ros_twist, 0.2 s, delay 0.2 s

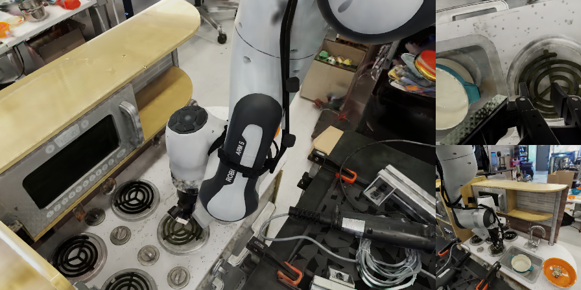R 547 91 132, 5 -3 -100, 13 99 -2, 31. Camera 236 403 867, 41 -53 -74, -79 -61 0

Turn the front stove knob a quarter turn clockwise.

twist: {linear: {x: -0.037, y: 0.109, z: -0.003}, angular: {x: 0.03, y: 0.13, z: 0.43}}
gripper: {position: 0.038}
